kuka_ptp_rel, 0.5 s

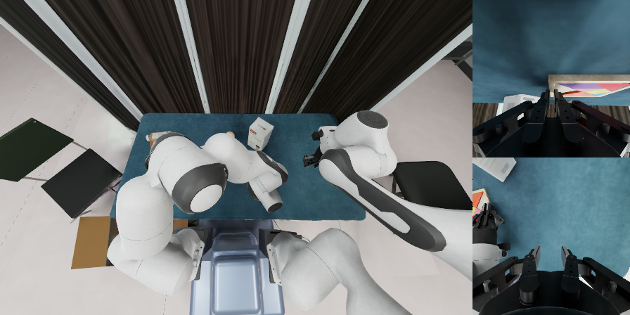R joints -144 41 131 -153 -34 119 -35, 358 -336 244, 0 0 -100, 6 -100 0, 36. L joints -21 37 -33 -130 106 113 -20, 427 -90 24, 79 23 -57, -28 96 -1, 8. Camera 104 2 879, 40 1 -92, 3 -100 0

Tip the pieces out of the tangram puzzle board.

R: GRIP(36.5)
L: PTP_REL {A1 12.07, A2 -14.14, A3 -7.78, A4 -6.40, A5 -20.86, A6 19.02, A7 15.33}
L: GRIP(0.2)
